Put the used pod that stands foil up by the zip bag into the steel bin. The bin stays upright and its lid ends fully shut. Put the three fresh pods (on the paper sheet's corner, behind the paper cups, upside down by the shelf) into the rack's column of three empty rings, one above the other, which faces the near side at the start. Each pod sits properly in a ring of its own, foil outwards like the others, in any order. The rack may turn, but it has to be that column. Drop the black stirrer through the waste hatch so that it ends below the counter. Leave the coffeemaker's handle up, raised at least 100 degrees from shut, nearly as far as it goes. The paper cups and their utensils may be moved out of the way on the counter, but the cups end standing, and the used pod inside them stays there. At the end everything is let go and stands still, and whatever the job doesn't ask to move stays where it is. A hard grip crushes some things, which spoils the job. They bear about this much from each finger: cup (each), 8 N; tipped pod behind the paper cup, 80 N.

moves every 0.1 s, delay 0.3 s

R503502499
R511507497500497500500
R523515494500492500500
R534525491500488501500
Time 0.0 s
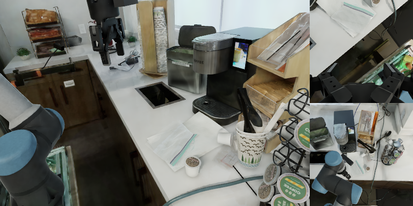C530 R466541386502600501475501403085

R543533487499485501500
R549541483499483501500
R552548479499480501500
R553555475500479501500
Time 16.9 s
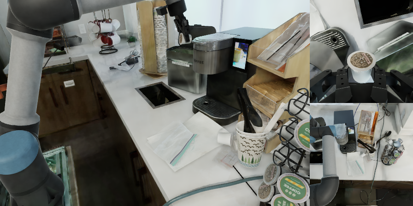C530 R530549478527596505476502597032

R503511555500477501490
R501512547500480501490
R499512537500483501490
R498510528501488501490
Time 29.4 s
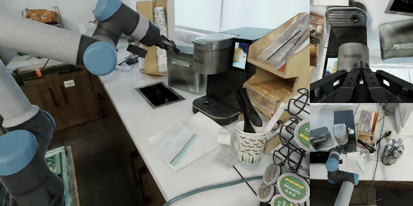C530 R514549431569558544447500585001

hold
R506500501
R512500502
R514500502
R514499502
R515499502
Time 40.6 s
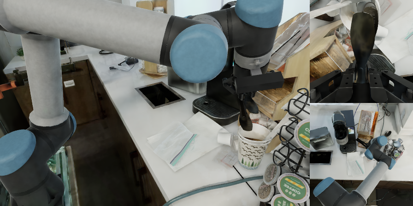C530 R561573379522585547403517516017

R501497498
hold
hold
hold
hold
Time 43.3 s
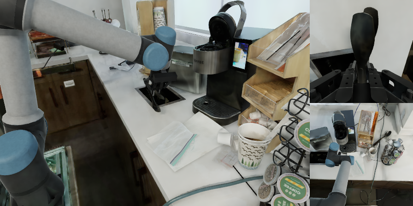C530 R489602454479592532406489469017

R475509508498496502490
R494503501
hold
hold
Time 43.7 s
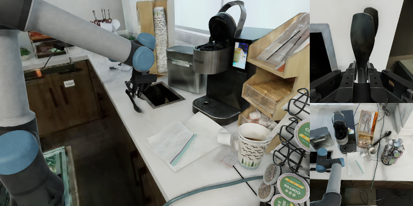C530 R465609464471593522411483457017

hold
R500505500
R500507500
R500509500
R499508500
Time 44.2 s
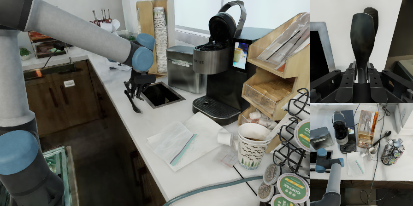C530 R463609464471593521412482456017

R499506500
R499503500499500500535
R500501500499500500535
R500501500500500500535
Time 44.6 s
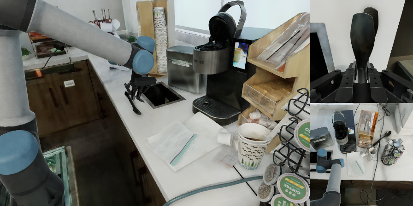C530 R463612464471593521412482456017

R500501500500500500524
R500495500500500500540
R500488500500500500536
R500483500500500500532
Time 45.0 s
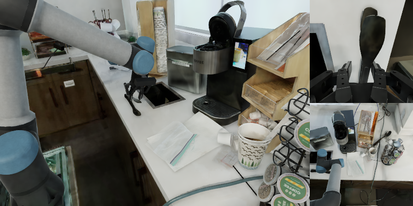C530 R463612464471593521412482456044

R500484500500500500520
R501490500500500500509
R501495500
R501498501
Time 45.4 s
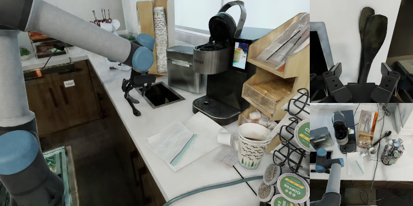C530 R463609464470593521412482456080

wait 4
R504499497501502499500
R516499488503507499500
R532499474506515498500
R547499459509522498500
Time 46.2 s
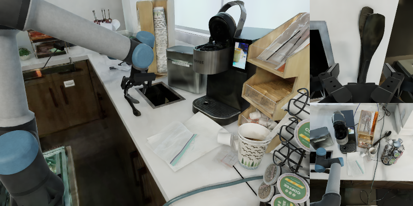C530 R463607464470593521412482456085

R556498445511528497500
R560497433513532496500
R559495422514535494500
R554494415514537492500
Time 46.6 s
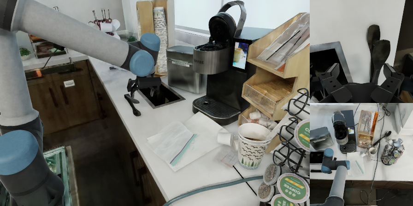C530 R476606454478592534405487473085

R546493411514536492500
R536492412513534491500
R526491417512531491500
R517492426509528491500
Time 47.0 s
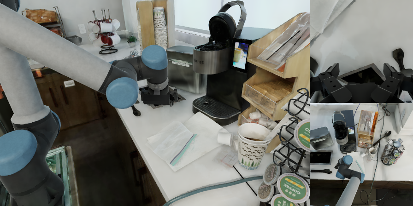C530 R497604426505584553401496515085

R510493438508524492500
R505495454505518494500
R501497472503511496500
R500500488501504499500
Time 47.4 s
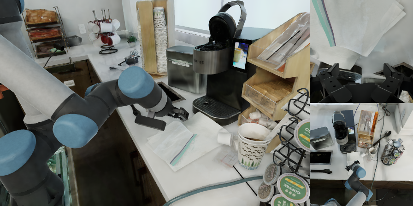C530 R508601397535574557414501551085

R499501497
hold
hold
hold
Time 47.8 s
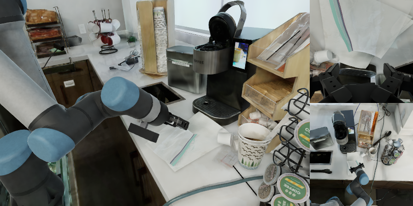C530 R509599387546570555422503562085

R502501498501501500500
R511500494501503499500
R523500487502506498500
R535500480502509497500
R544502474503511496500
R550503470504513495500
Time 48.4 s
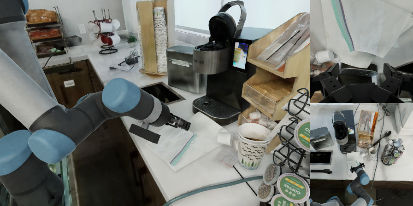C530 R511599386548569554423503564085

R552506467505514494500
R552508465506514493500
R549511465506513493500
R545514466507512493500
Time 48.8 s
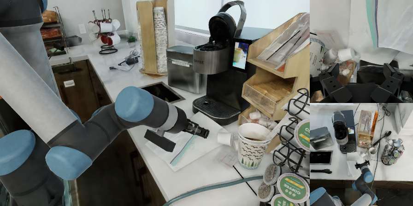C530 R527600377559564550433504574085

R538516469507512494500
R531516473506510494500
R524514478505508495500
R518512483504506496500
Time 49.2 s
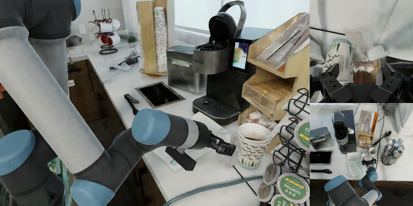C530 R544604365572555544446503584085

R511508489503504498500
R504504495
R501502498
hold
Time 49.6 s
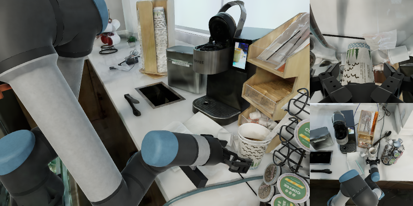C530 R553609357579548539455500589085

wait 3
R506500502
R511500505
R515500507
R510501506
